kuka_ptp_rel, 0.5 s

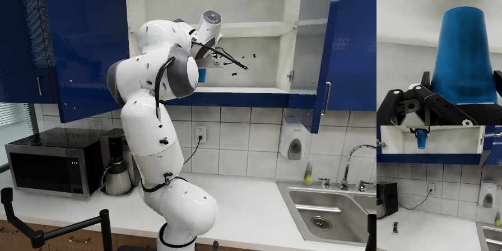R joints -34 -19 24 -104 41 139 -43, 636 -1 775, 84 21 -49, -26 96 -3, 82. Camera -499 -114 759, 96 15 -26, 15 -99 0

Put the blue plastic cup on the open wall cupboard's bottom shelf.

PTP_REL {A1 1.66, A2 1.15, A3 0.29, A4 -5.00, A5 3.17, A6 5.68, A7 -4.36}
GRIP(82.3)
